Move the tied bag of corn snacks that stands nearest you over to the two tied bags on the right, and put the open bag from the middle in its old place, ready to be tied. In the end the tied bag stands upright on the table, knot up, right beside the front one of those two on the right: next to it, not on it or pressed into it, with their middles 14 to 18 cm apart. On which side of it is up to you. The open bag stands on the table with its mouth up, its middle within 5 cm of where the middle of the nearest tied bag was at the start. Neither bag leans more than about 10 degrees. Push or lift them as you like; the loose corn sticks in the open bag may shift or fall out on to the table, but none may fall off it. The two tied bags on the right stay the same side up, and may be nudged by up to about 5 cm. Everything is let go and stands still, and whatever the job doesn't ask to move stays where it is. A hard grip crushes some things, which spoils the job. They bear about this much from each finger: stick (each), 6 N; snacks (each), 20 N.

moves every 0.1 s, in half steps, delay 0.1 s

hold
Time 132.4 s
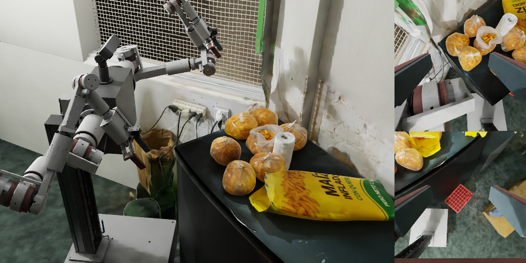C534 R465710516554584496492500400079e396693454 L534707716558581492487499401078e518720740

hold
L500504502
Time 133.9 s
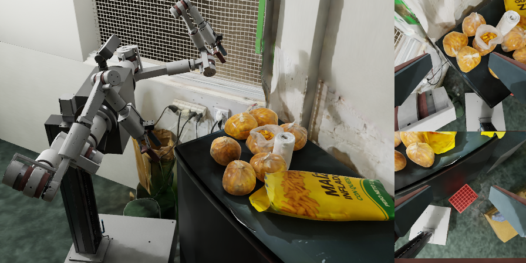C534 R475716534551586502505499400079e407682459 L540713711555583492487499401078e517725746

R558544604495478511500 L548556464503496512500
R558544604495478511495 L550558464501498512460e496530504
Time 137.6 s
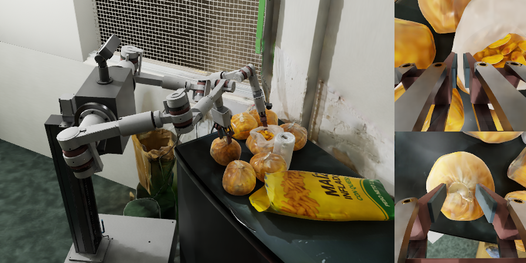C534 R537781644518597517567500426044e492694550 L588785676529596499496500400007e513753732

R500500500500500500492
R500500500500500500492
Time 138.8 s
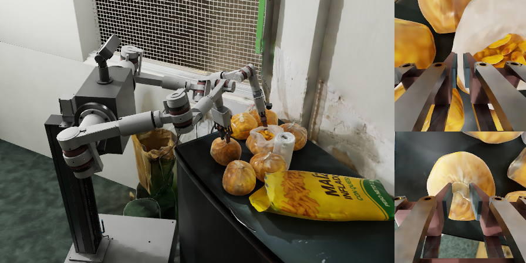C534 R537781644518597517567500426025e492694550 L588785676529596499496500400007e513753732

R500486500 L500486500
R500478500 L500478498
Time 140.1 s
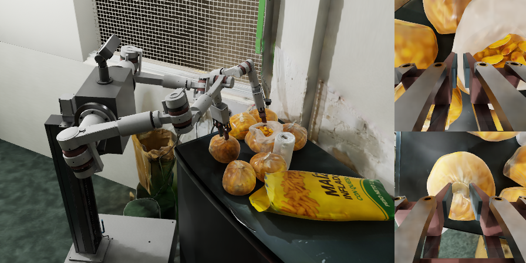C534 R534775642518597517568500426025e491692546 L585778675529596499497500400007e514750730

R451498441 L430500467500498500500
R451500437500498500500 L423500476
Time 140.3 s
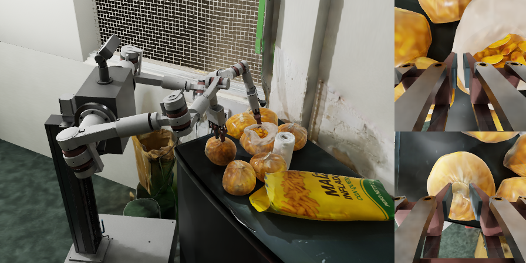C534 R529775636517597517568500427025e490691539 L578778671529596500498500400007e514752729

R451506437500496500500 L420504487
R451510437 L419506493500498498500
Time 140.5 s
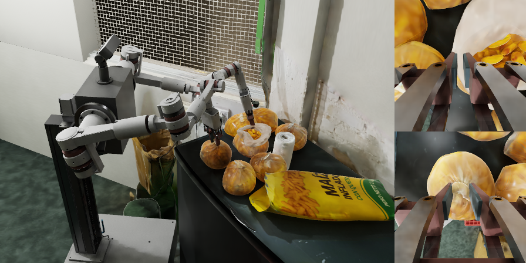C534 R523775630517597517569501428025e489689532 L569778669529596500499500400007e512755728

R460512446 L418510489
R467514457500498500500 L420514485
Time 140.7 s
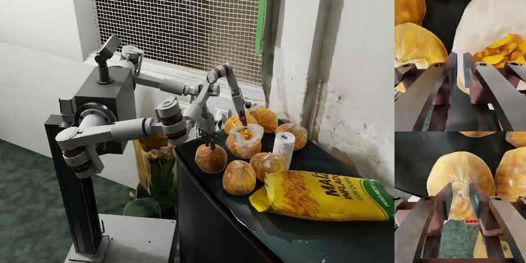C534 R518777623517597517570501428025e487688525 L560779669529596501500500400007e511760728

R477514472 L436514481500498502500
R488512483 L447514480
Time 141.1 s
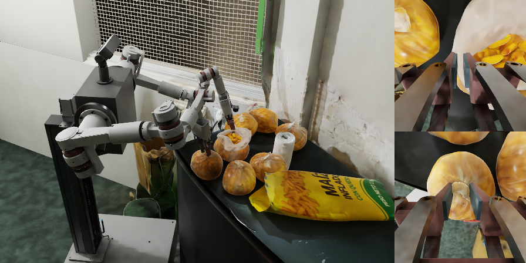C534 R514779618517597517570500429025e485688519 L547782665529596501502500400007e508765724

R495506494 L485514494
L489512495
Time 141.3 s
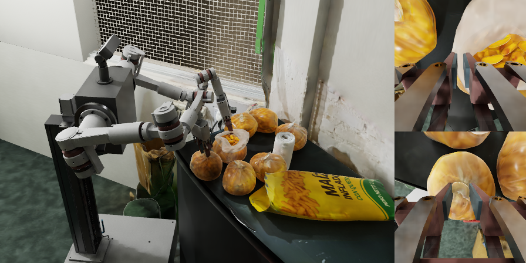C534 R513780617517597517570500429025e485688518 L545783664529596500501500400007e508767724

L494506499
hold
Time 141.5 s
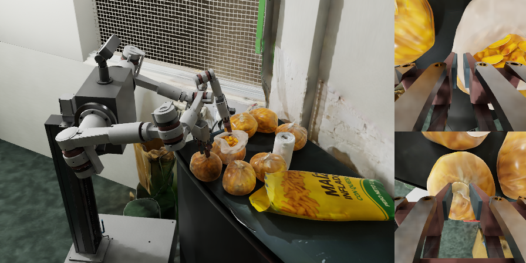C534 R513780617517597517570500429025e485688518 L544784664529596501501500400007e507768723

hold
hold
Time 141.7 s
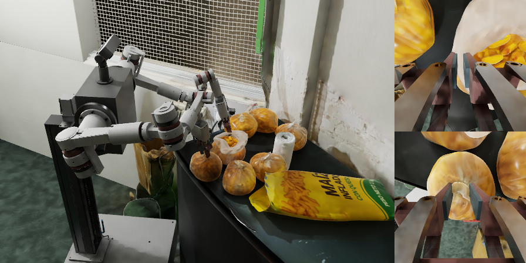C534 R513780617517597517570500429025e485688518 L544784664529596501501500400007e507768723

R500500500500500500521 L500500500500498500517
R500500500500500500521 L500500500500500500517
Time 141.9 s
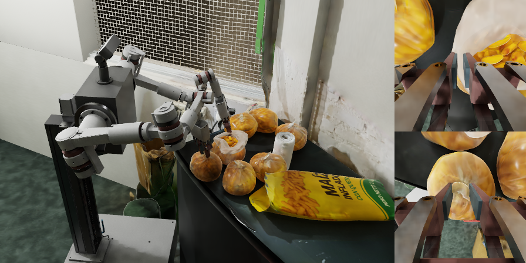C534 R513780617517597517570500429028e485688518 L544784664529596501502500400009e507768723

R500500500500500500514 L500500500500500500512
hold
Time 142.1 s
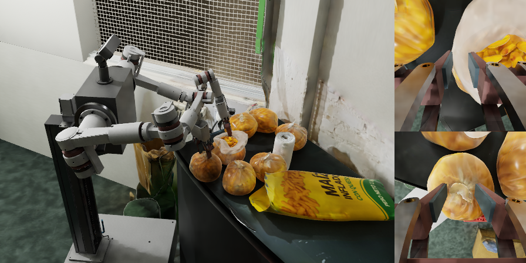C534 R513780617517597517570500429044e485688518 L544784664529596501502500400022e507768723

hold
hold
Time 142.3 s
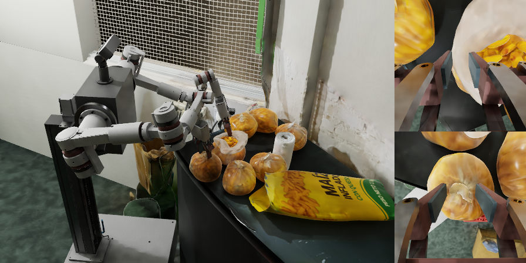C534 R513780617517597517570500429044e485688518 L544784664529596501502500400023e507768723

hold
R500488500 L500488500
R500474500 L500478500
R497448494 L500450502
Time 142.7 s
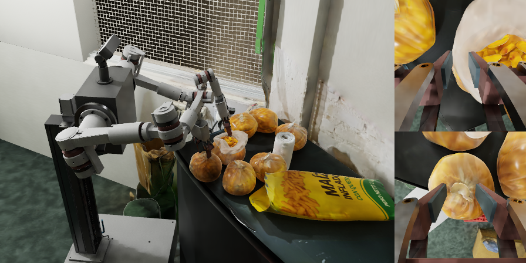C534 R513779617517597517570501429044e485688518 L544783664529596501502500400023e507767723

R497428490 L501428506
R487426471500500498519 L500418518498500498532
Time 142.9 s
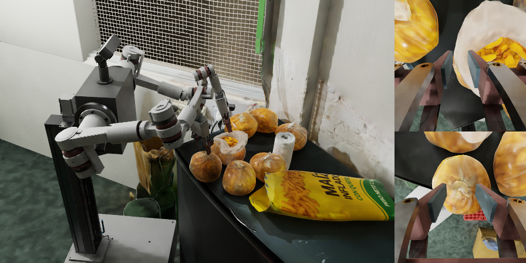C534 R512773616516597517570501428044e483685517 L543777665528596501502501400023e509763721

R476430450500500498519 L498416532498500498532
R479442452500500500523 L499430530500500498538
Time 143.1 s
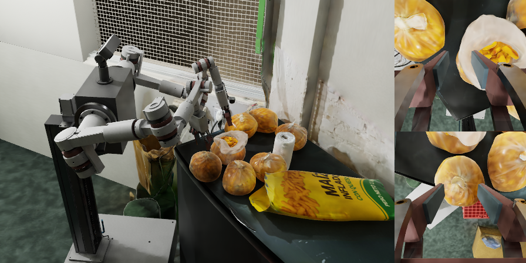C534 R510765612517597517570500428056e480681513 L543768667528596501502500400042e511758720

R481454460500500500513 L501444524500500498522
R487470471500500500511 L500464518500500500518
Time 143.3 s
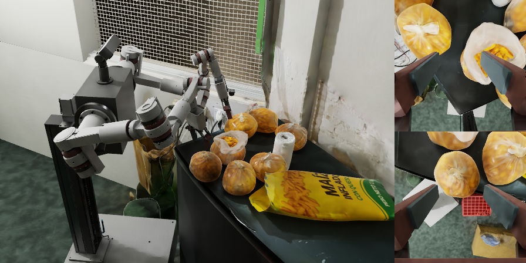C534 R508759607517597517570500428069e476679509 L543761670529596500502500400064e512754721

R494480483500500498505 L499478510500500500509
R497492494 L500490504500500500505
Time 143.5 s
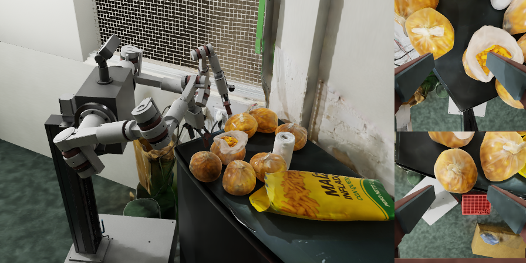C534 R507756604517597517570500428075e474678506 L543758672529596500502500400074e513752721

hold
hold
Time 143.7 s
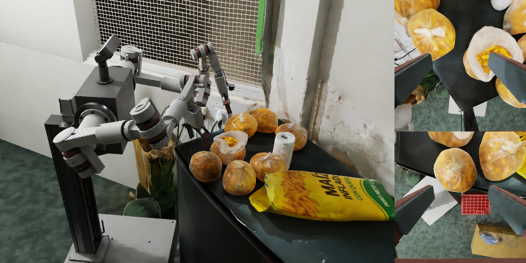C534 R506756604517597517570500428076e474677506 L543757672529596501502500400076e513751721

hold
hold
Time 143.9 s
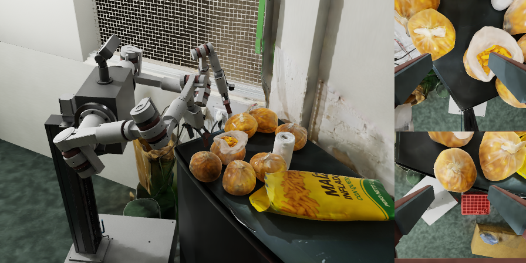C534 R506756604517597517570500428076e474677506 L543757672529596501502500400076e513751721

hold
hold
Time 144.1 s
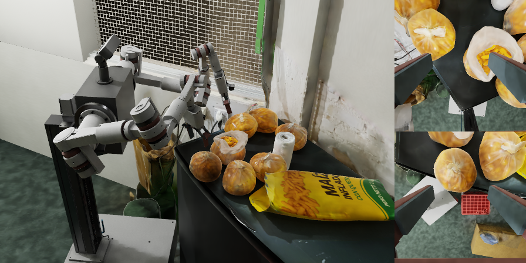C534 R506756604517597517570500428076e474677506 L543757672529596501502500400076e513751721

hold
hold
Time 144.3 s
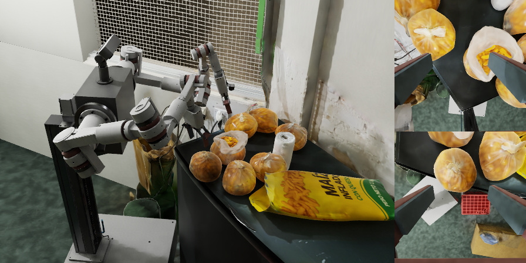C534 R506756604517597517570500428076e474677506 L543757672529596501502500400076e513751721

hold
hold
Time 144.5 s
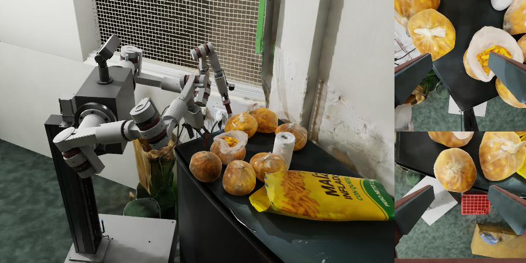C534 R506756604517597517570500428076e474677506 L543757672529596501502500400076e513751721

hold
hold
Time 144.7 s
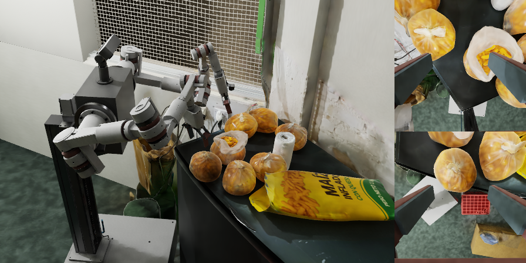C534 R506756604517597517570500428076e474677506 L543757672529596501502500400076e513751721

hold
hold
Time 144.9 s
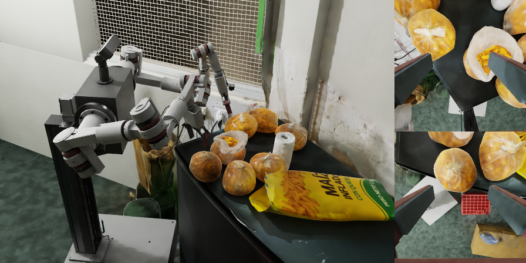C534 R506756604517597517570500428076e474677506 L543757672529596501502500400076e513751721

done
